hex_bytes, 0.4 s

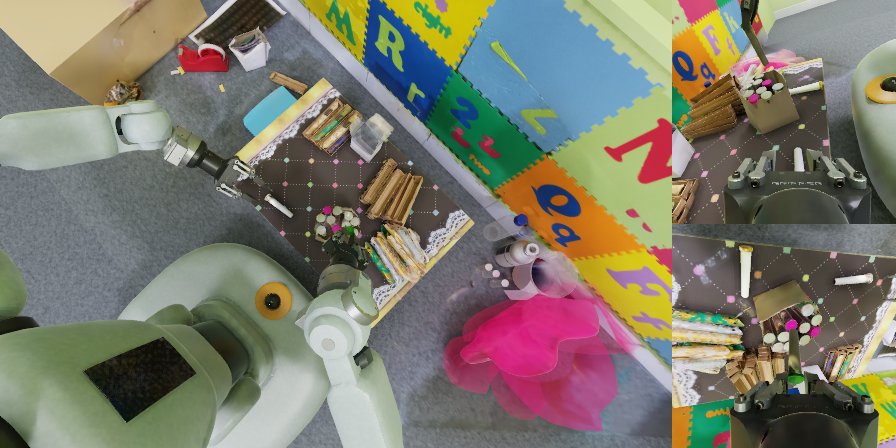R 31 780 119, 10 81 58, -76 -32 57, 19. L -174 888 226, 74 55 -38, -60 31 -74, 38. Camera 977, 0 99 17, 100 0 0

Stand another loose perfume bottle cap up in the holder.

8377958579E26CA4AFF1262185B7ED6228FE5349FD
